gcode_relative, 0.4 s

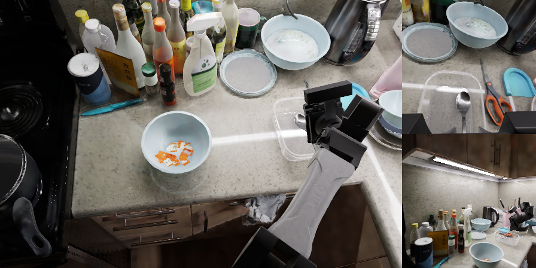R 610 -206 111, 80 16 -58, 35 -91 23, 31. Camera 151 1 778, 48 10 -87, 24 -97 1

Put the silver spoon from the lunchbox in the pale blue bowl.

G91 G1 X-1.0 Y0.1 Z-1.0 A0.0 B0.0 C-0.1 S30.9
